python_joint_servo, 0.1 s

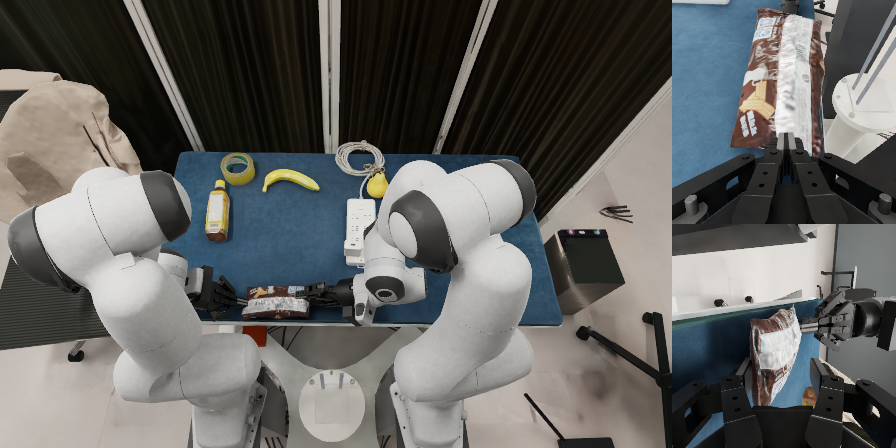R joints 11 16 15 -164 119 118 43, 231 61 56, 5 91 -41, 1 41 91, 50. L joints 5 11 22 -165 -63 128 131, 230 242 25, 3 -73 -68, -100 -4 0, 1. Camera -152 -9 1118, 50 -1 -87, -2 -100 1
right.servo_j([0.197, 0.278, 0.266, -2.859, 2.082, 2.065, 0.747])
right.gripper.move(0.050)
left.servo_j([0.090, 0.184, 0.386, -2.887, -1.105, 2.225, 2.295])
left.gripper.move(0.001)

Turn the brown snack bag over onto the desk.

right.servo_j([0.228, 0.292, 0.295, -2.833, 2.134, 2.092, 0.759])
right.gripper.move(0.038)
left.servo_j([0.081, 0.229, 0.370, -2.877, -1.135, 2.263, 2.341])
left.gripper.move(0.000)
